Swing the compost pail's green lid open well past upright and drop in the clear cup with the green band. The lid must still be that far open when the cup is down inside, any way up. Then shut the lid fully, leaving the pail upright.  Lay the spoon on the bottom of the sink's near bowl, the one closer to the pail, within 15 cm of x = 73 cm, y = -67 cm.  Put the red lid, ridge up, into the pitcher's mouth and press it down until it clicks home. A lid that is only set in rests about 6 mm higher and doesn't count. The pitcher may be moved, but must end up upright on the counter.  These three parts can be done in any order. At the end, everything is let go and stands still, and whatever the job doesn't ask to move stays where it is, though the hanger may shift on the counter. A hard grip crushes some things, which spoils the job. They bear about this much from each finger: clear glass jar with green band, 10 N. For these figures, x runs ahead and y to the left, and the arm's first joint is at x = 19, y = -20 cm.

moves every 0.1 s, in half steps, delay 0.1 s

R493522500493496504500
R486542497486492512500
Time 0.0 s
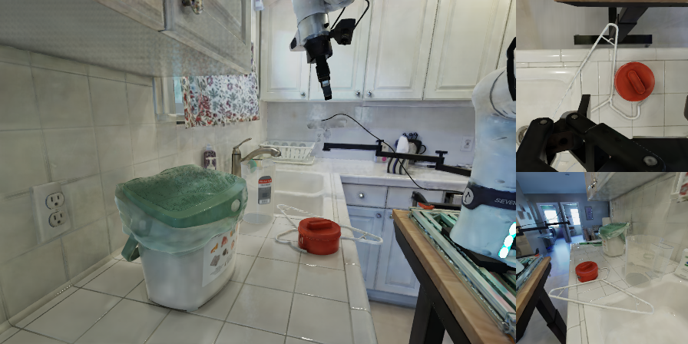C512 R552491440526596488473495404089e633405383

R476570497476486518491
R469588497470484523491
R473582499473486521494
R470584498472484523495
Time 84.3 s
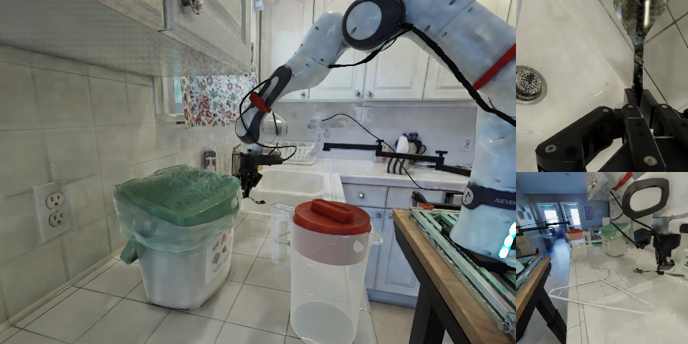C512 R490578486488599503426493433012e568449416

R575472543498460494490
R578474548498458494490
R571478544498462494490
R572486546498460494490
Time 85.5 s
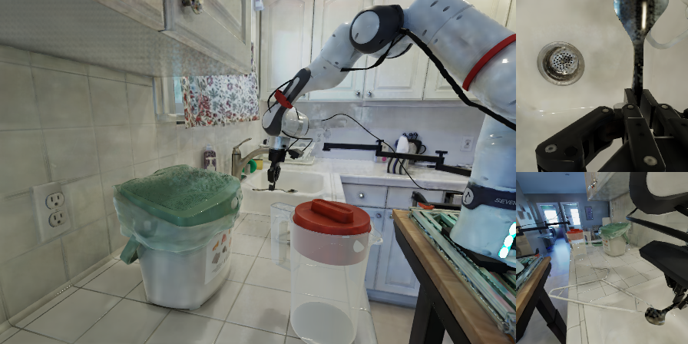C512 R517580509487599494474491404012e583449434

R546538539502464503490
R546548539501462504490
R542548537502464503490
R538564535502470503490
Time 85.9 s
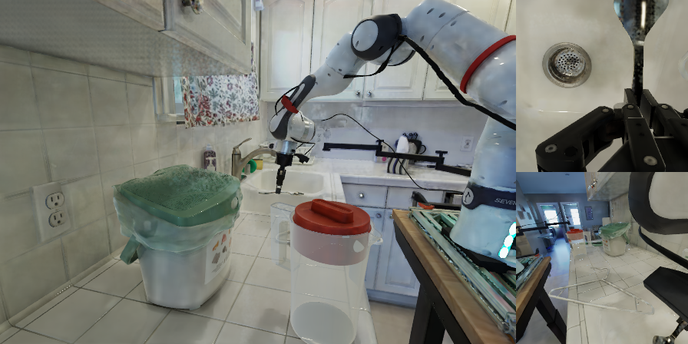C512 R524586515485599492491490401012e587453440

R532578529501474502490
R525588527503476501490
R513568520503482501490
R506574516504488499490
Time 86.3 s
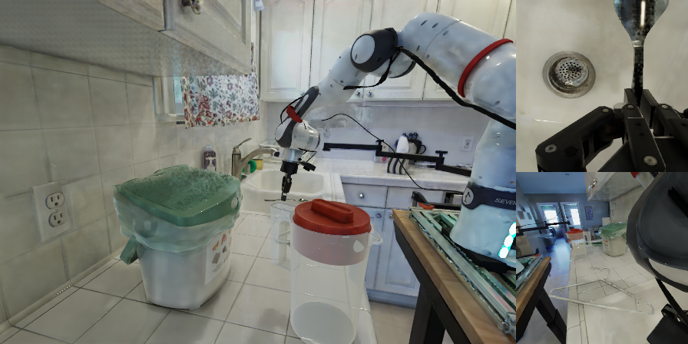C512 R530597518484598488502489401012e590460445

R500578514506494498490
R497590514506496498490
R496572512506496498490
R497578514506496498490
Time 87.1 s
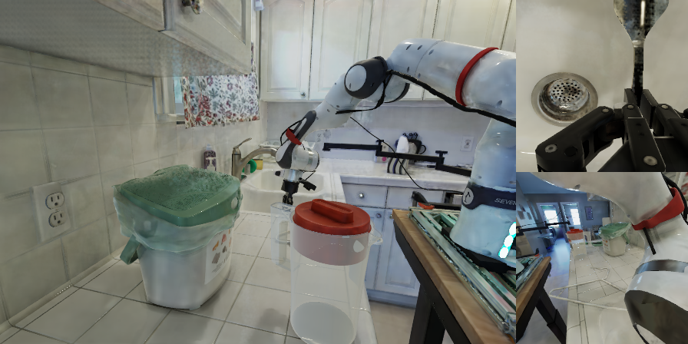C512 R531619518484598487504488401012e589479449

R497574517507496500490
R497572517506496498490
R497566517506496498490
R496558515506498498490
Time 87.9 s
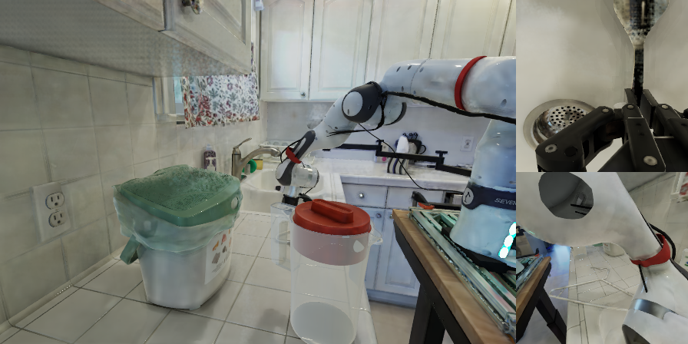C512 R531634519483598488504489401012e589494449

R496518508505496497490
R497520507505496497490
R498520504505496497490
R498522504505496497490
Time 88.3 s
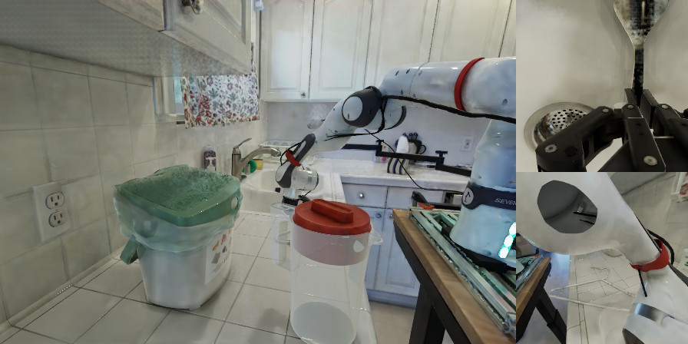C512 R531636520483598489504489401012e589498449

R499522503505496497490
R498518504505496497490
R498512504504496495490
R497508502504496495490
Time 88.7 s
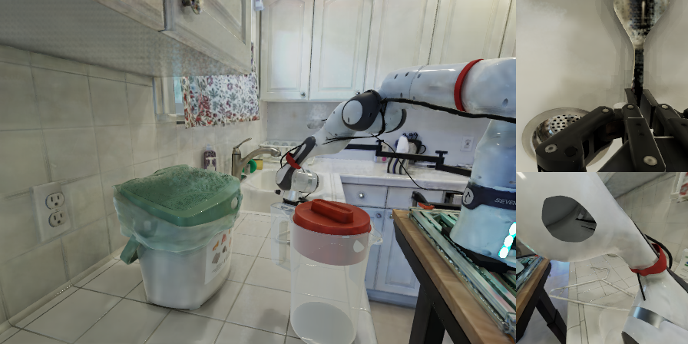C512 R531639520483598489504489401012e589500449

R497504502502496496490
hold
hold
hold
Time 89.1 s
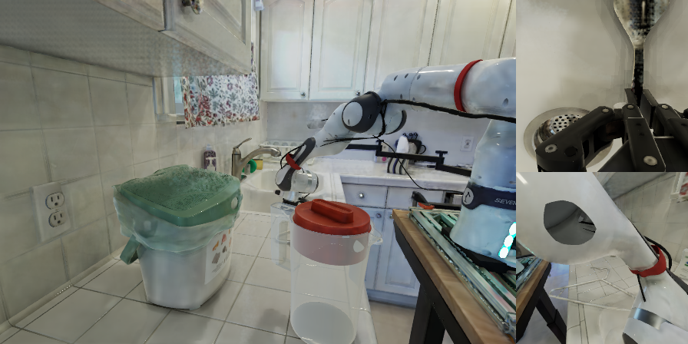C512 R531639521483598490505490401012e589501448

hold
hold
hold
hold
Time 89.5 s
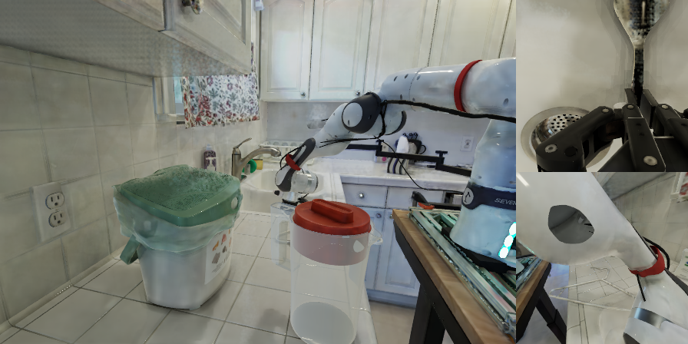C512 R531639520484598490506490401012e589501448

hold
hold
hold
hold
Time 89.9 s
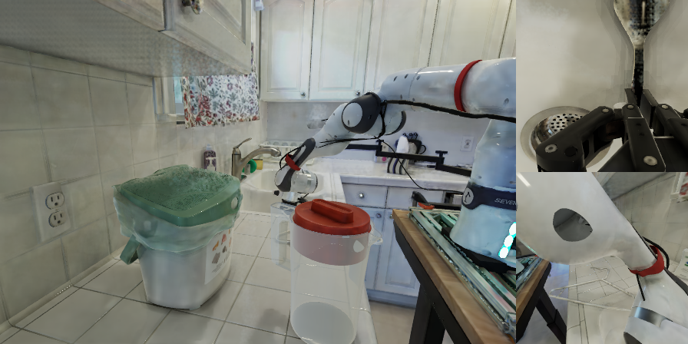C512 R530639520484598490505490401012e589501448

R503500501502500499519
R503500501502500499519
R503500501502500499519
R503500501502500499510
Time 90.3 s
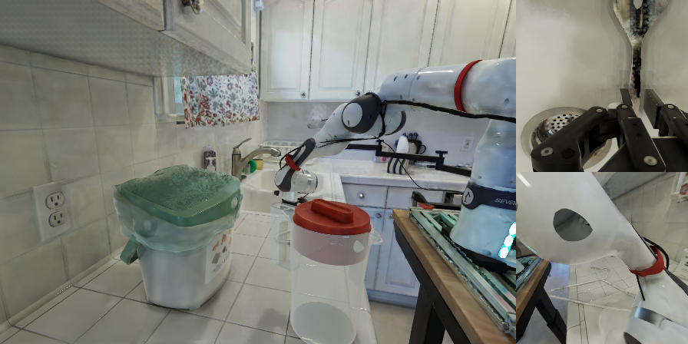C512 R531639520485598490505490401030e589501448

R502472499
R500446500
R502402499
R504366495
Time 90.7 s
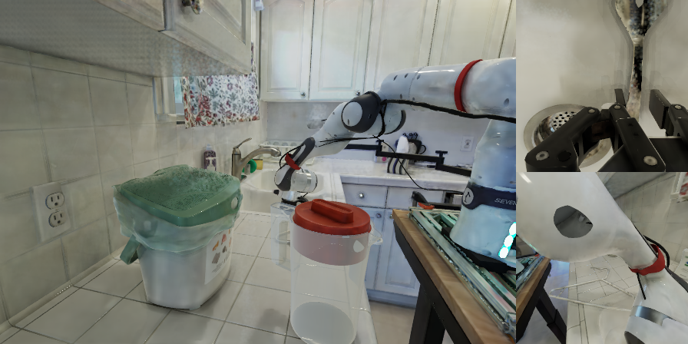C512 R530636522485598490505491401031e589497448

R508342490
R512330482
R519328475
R524330467
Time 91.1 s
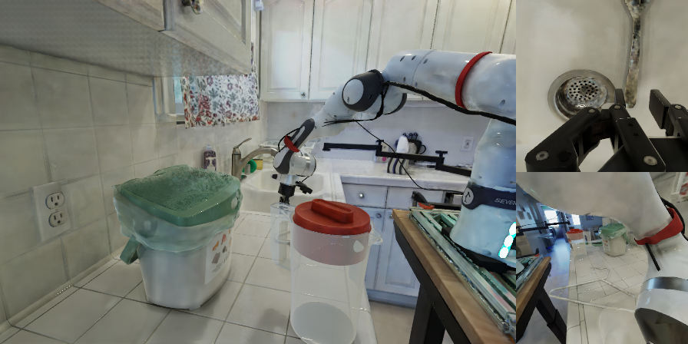C512 R528615525484598493505494400031e589480448

R530332458494500499500
R531334453493500500500
R539338443493500500515
R543342435493500500515
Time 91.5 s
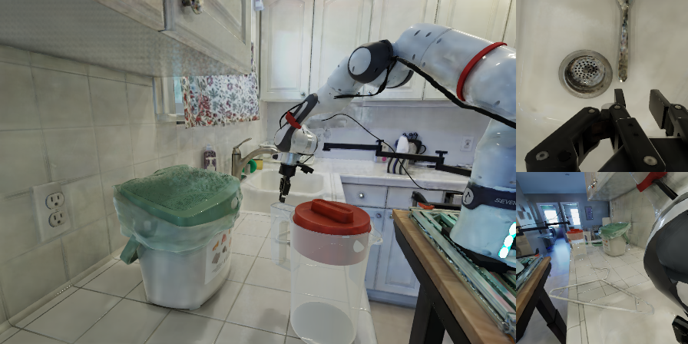C512 R529592524485599493505494400034e591461445

R544362429494500499520
R544382429494500499510
R535422438494500499507
R527456451
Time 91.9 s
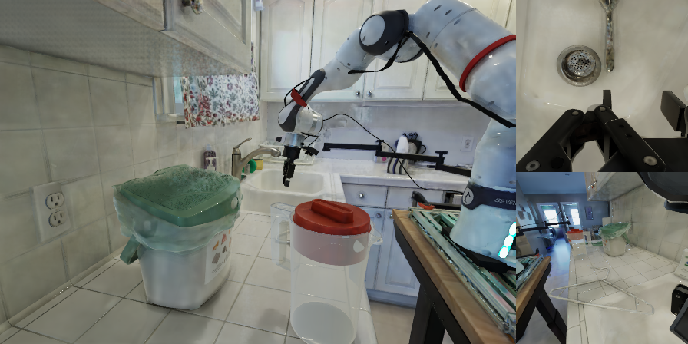C512 R532574519485599492505493400054e594447440

R520480462
R514494471
R510496476
R508492480
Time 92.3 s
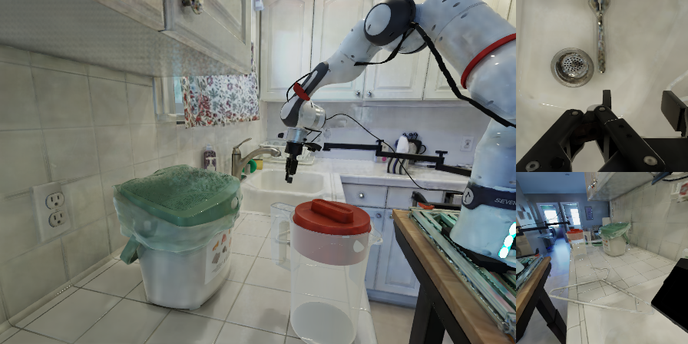C512 R534573517486599491505492400053e595442438

R504490485
R502488489
R498490494
R496494498
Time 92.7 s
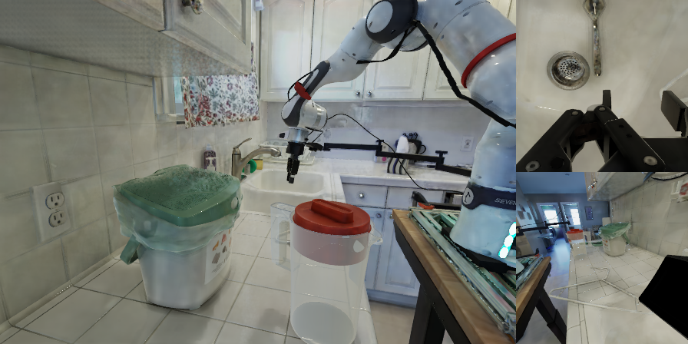C512 R535572515487599490504491401053e596441437

R494500499
R496504501
R497506502
R498504504
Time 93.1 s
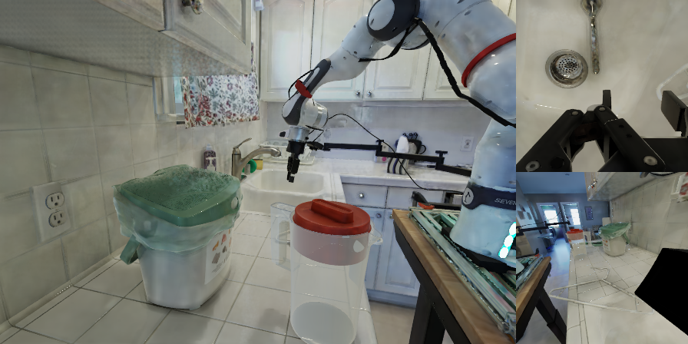C512 R535571514486598490504490401053e596440437

R496504505
R496504505
R496504505
R496504505
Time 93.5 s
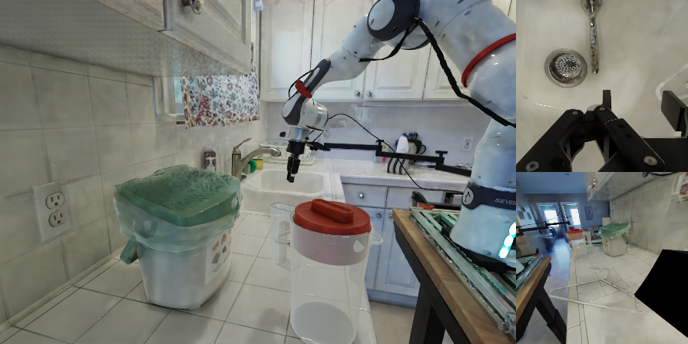C512 R535571514485598490505490401053e596440437

R497504507
R499504506
R498504504
R498504504
R498504504
R498502504
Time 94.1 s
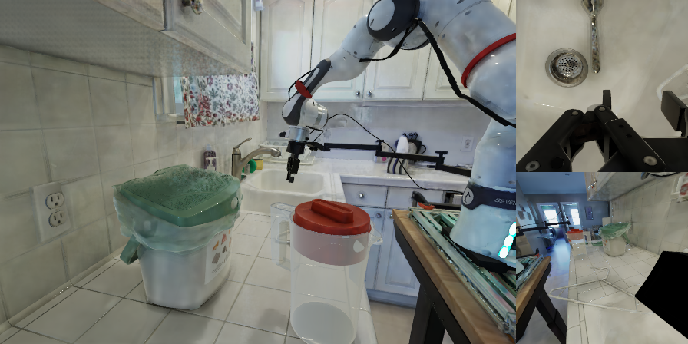C512 R535571514485598490505491401053e596440437

R498500504
R498500504
hold
hold
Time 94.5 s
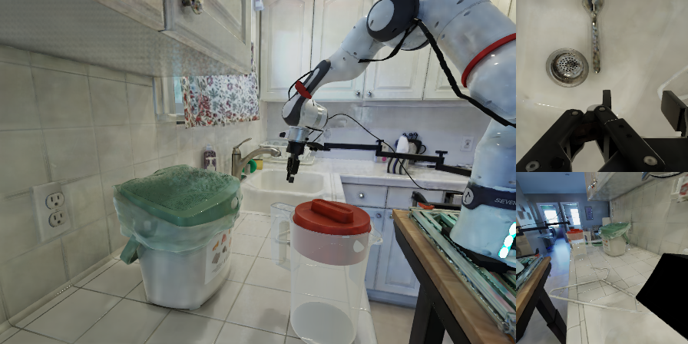C512 R535572515485598490505491401053e596440437

hold
hold
hold
hold
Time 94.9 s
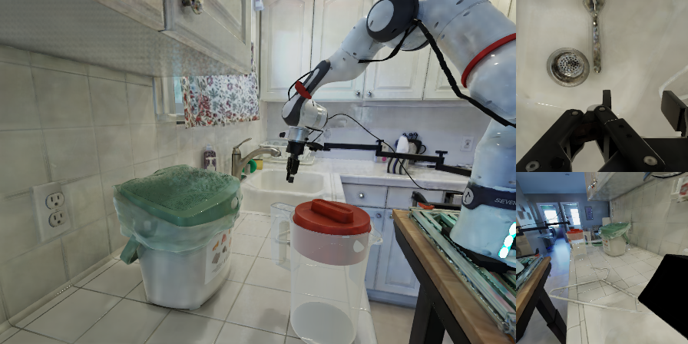C512 R535572515485598490505491401053e596441437

hold
hold
hold
hold
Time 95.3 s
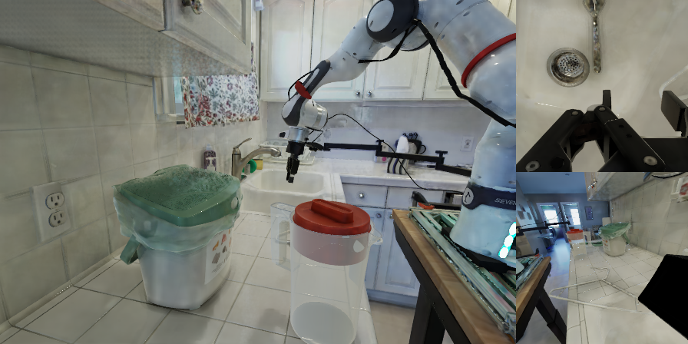C512 R535572515485598490505491401053e596441437

hold
hold
hold
hold
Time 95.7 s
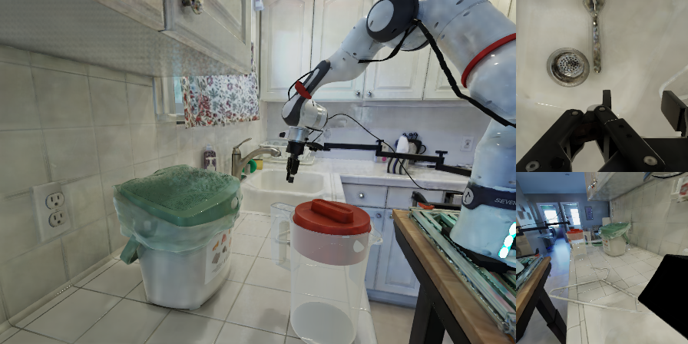C512 R535572515485598490505491401053e596441437

hold
hold
hold
hold
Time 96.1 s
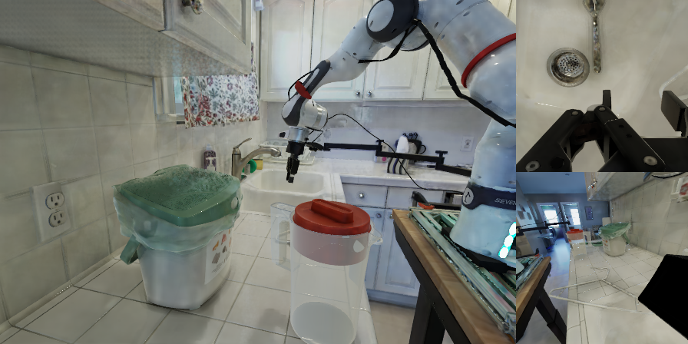C512 R535572515485598490505491401053e596441437

done
